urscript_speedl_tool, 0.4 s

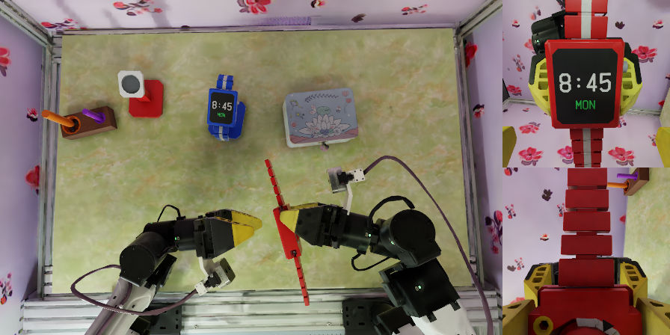R 62 550 -31, -96 17 23, 18 98 4, 66. L 4 562 -55, 98 -17 11, 16 99 4, 92. Camera 862, 0 100 9, 100 0 0

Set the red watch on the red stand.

speedl(in_tool([0.001, 0.000, -0.002, 0.00, 0.00, 0.00]), a=5) # right
rq_move(114) # right
speedl(in_tool([0.000, 0.000, 0.009, 0.00, 0.03, -0.01]), a=5) # left
rq_move(1) # left
